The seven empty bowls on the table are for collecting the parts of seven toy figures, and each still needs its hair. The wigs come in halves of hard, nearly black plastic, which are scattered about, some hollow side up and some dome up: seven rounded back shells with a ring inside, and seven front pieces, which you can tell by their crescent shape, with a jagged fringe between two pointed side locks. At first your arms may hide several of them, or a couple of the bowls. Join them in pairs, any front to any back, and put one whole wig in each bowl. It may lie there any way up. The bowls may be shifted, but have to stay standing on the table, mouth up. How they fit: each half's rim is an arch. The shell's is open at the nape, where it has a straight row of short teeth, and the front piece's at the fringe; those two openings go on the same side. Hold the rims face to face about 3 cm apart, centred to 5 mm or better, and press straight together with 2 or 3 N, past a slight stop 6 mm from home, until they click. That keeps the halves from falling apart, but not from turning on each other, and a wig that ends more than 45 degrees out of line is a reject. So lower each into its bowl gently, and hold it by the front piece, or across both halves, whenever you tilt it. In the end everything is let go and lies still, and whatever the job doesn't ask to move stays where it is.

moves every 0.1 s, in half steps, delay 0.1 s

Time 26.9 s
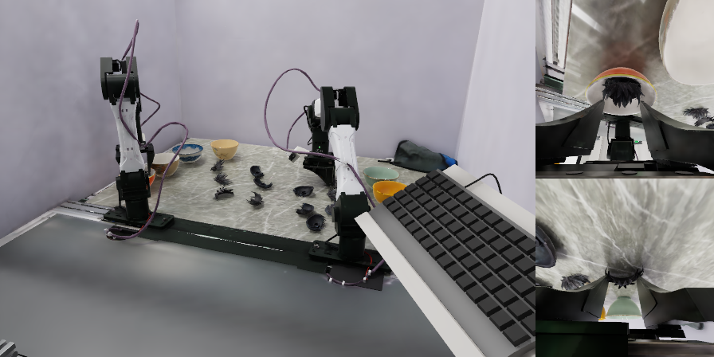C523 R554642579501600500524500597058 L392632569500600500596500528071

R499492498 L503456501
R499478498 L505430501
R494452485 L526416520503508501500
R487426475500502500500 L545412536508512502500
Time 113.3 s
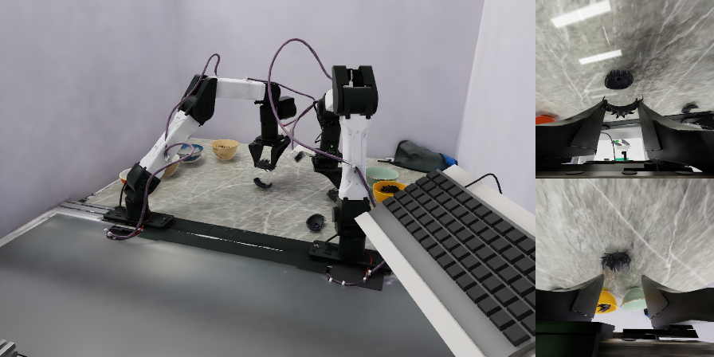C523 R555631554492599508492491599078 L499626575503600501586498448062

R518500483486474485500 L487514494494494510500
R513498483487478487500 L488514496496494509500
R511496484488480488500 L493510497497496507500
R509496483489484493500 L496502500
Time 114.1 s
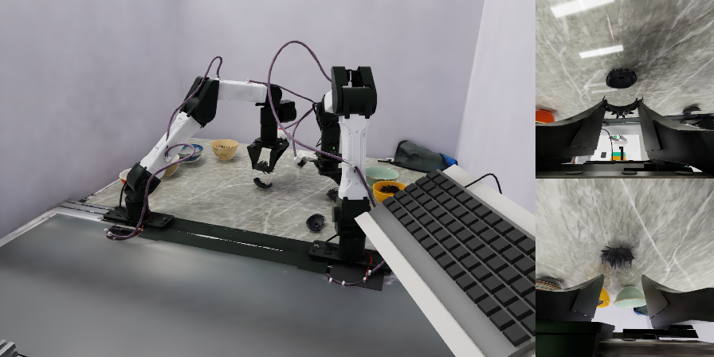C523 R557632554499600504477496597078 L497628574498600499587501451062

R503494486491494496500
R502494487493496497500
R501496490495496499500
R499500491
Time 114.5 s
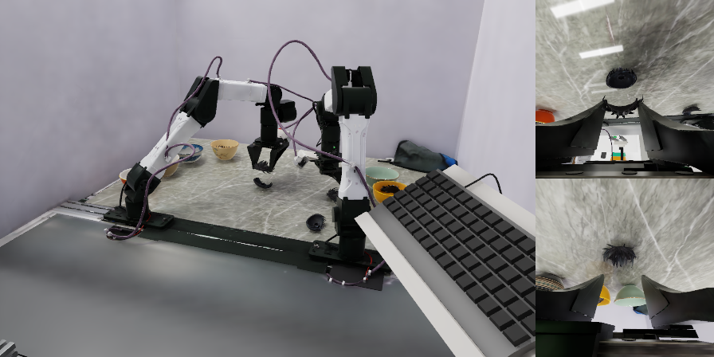C523 R558632553500600502476498597078 L497628574498600499587501451062

R500500496
hold
hold
hold
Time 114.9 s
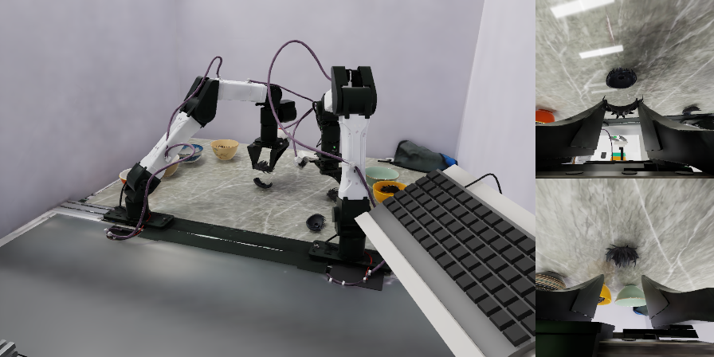C523 R558632552500600500475500597078 L498628574498600499587501451062

hold
R501510502 L500506500
R501522502 L498512501
R503544501500504500500 L498522501501502497500
R505566497 L497534502
R505576492 L495540499
R504570495 L497532499
R504546500 L501528502
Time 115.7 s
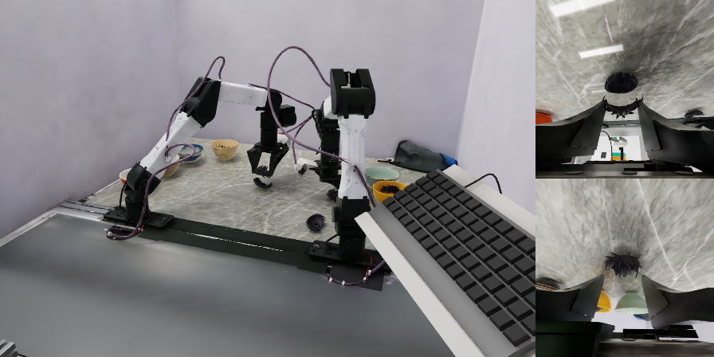C523 R558639551500600498474502597078 L497632574497600498587501451062

R505530504504504500500 L501530502
R504520500 L497536499
R505516497 L497540499
R504516491500504500494 L497538499
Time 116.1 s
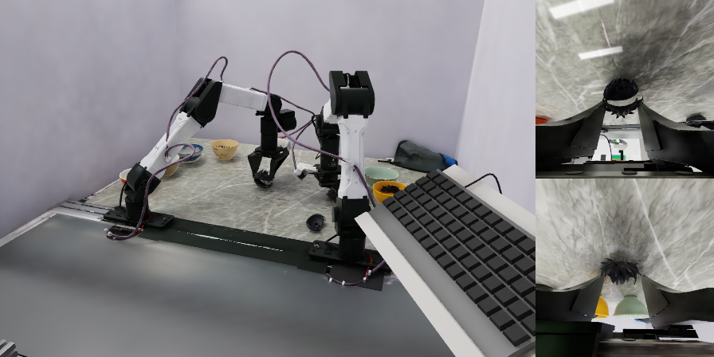C523 R558642553500600500474500597078 L498636574498600499587501451062

R504516488498504501494 L499534498
R504516488498504501488 L499530498
R504512491498504501488 L499532498
R501500497500502500488 L498530497
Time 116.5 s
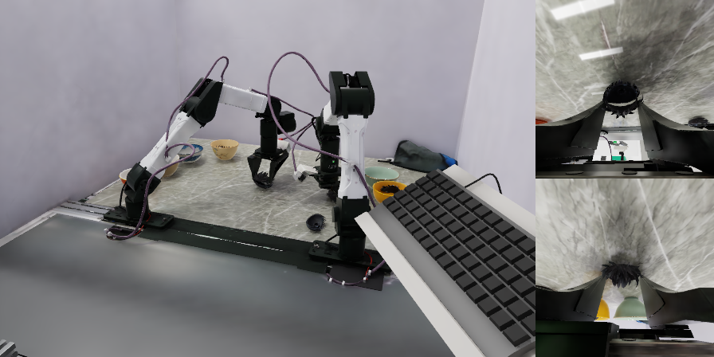C523 R558643552500600500474500597067 L497638575498600500587501451062

R502490499500502500488 L498530497
R500464496500504500488 L498530497
R498438492500506500488 L498526497
R488422472500512500494 L498516497
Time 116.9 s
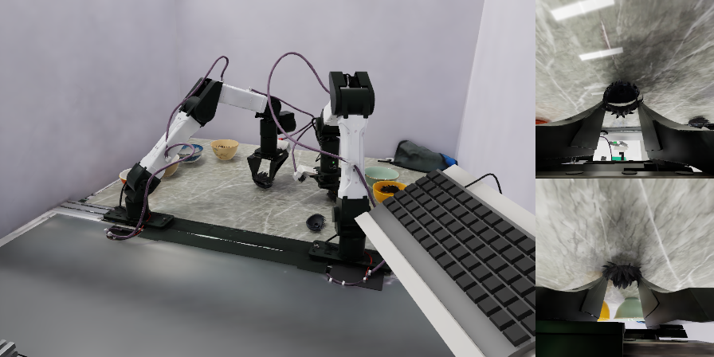C523 R558644552500600500475500597061 L497638575499600500587501451062

R478408455503520501494 L498506497
R477412453505522501494 L498504497
R468430435505526501504 L498488497
R467454417498530501500 L498474497
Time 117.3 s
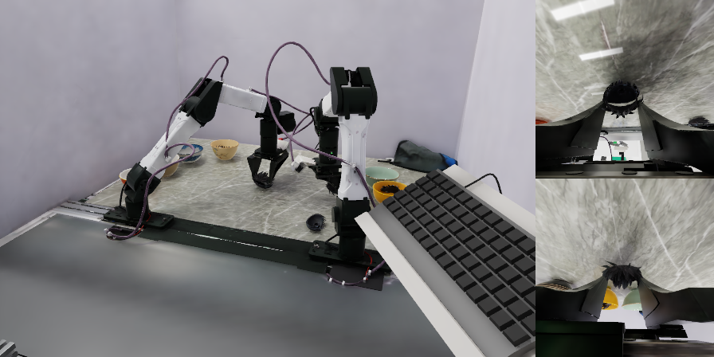C523 R555634548500600502482499598061 L497638575499600500587501451062

R464468400496536500500 L498458497
R470470422498530501500 L499458498
R470466427501532502500 L489454502
R471466424501534502500 L477452504497500499500
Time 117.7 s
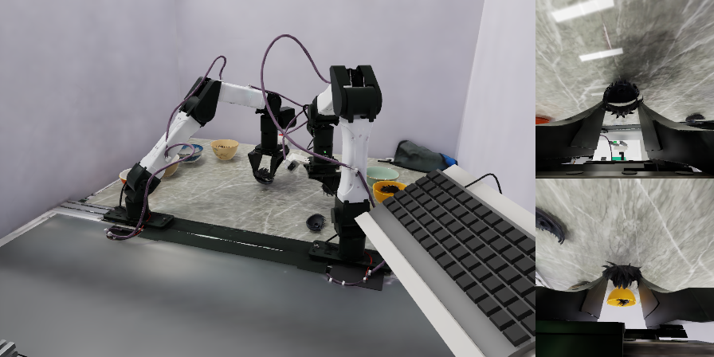C523 R550630536500600500494500600061 L498634575499600501587501451062

R464468412501538502500 L468444510
R471472424499532503500 L470448513499498498500
R471478424499534503500 L455444529501496495500
R472484421498538501500 L440442540504494491500
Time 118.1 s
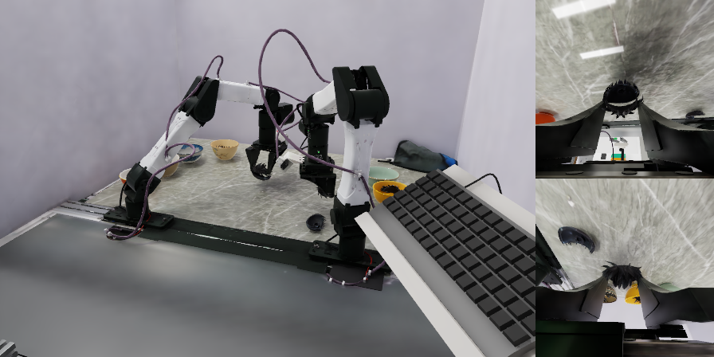C523 R545627526500600501507499600061 L495631577498600499588502452062

R466488411498540501500 L426438549506492490500
R466494416498540501500 L417436552507492489500
R474500425501540502500 L418442554509492488500
R478508432499540503500 L423454551510494489500
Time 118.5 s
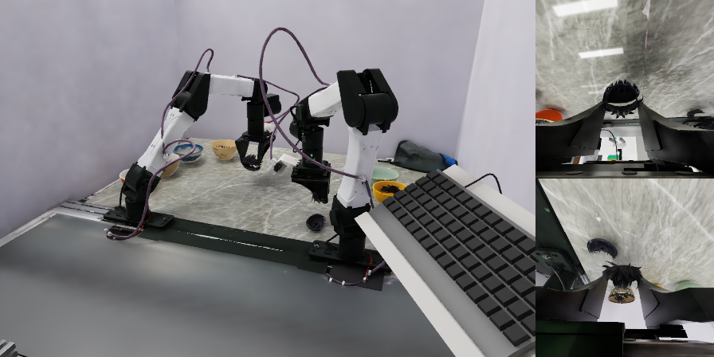C523 R540626514500600500521500598061 L485625585500600501590501457062

R484506449501532502500 L443466537508498490500
R486502469502526503500 L444468538508498490500
R487498482504520502500 L441466542508498490500
R488500484504516502500 L431462548510496489500
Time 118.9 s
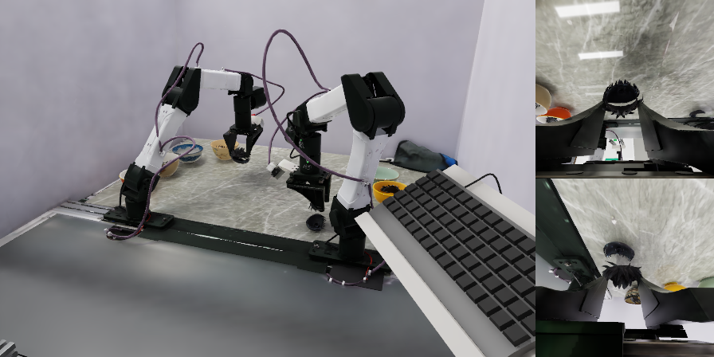C523 R538628507501600498533501594061 L477622591502600503592500461062

R490500487504510502500 L440464540510496489500
R493496492505508504500 L438462541511496491500
R495494499505506504500 L440462540511498491500
R494494501505504504500 L434462546512496493500
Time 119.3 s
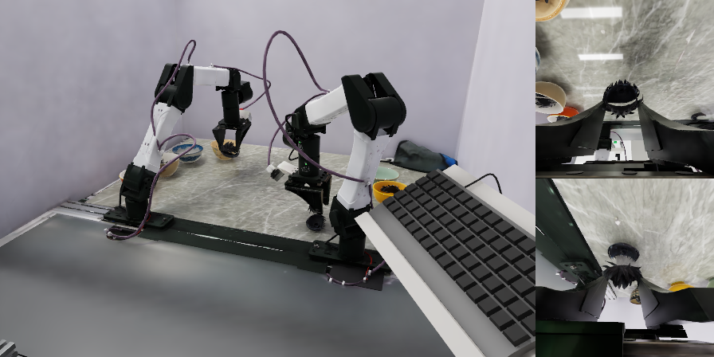C523 R537629505502600498538502592061 L467619599503600506594499466062

R495494503505502504500 L445464540511496491500
R495494503 L442458544514496492500
R497494502 L443452548517498490500
R498496501 L436444557520496490500
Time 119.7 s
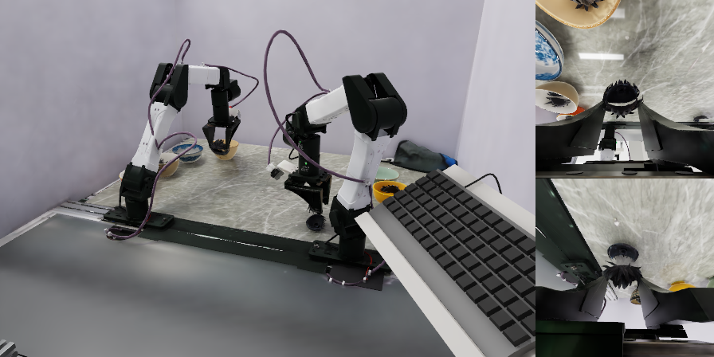C523 R537628505501600499539500592061 L457619605502600507596500470062

L448446550517496490500
L445444552518496491500
L443450548516496492500
L435456551513496495500
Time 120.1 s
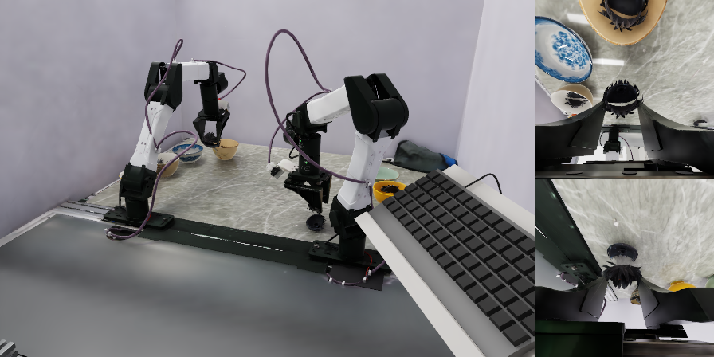C523 R537628505500600500540500592061 L448614613504599514597499475062

L443466541511496496500
L440478543510496497500
L442496539506496499500
L442502544504496500500
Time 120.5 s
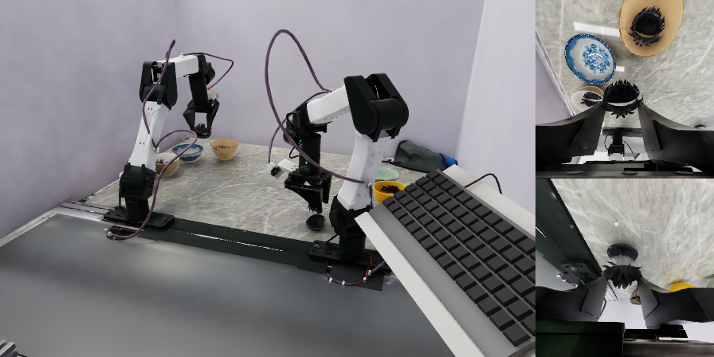C523 R537628505500600500540500592061 L439609621505598521598500479062

L453502538
L457506533504498500500
L466510525504498500500
L469510523
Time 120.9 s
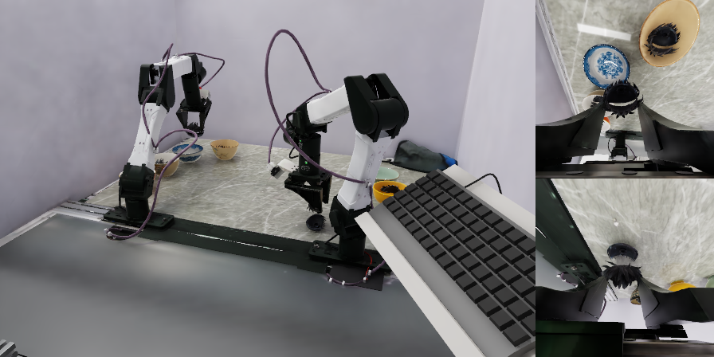C523 R537628505500600500540500592061 L431609626503597523599501483062

L471512526506498499500
L475512529508498498500
L480510528510498497500
L485508525508500498500
